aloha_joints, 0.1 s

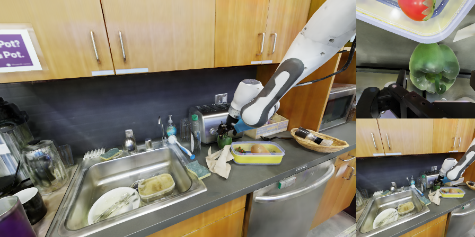R joints 32 13 -21 -137 -11 171 23, 583 116 92, 39 -2 -92, 1 100 -1, 87. Camera -17 600 485, 89 -30 -34, -34 -94 -6
[0.560, 0.220, -0.362, -2.393, -0.192, 2.987, 0.397, 1.00]

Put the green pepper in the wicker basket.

[0.480, 0.322, -0.287, -2.344, -0.126, 3.062, 0.343, 1.00]
